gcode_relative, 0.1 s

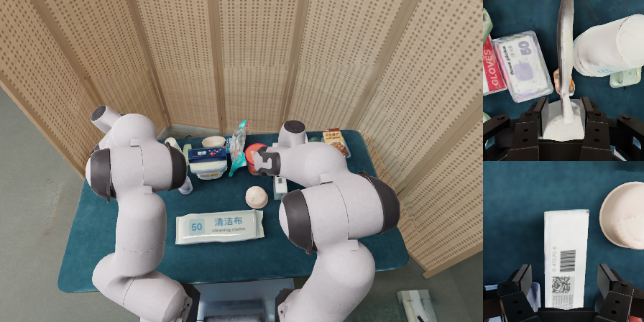R 491 -166 114, 0 0 -100, -8 100 0, 63. L 572 416 109, 13 -27 -95, 3 -96 28, 32. Camera -93 -32 1136, 53 4 -84, 6 -100 0

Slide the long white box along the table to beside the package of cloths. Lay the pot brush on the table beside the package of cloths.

T1 G91 G1 X-1.0 Y0.6 Z-8.2 A0.0 B0.0 C0.0 S63.3
T2 G91 G1 X2.1 Y-3.0 Z-7.3 A-0.3 B0.1 C0.7 S31.7
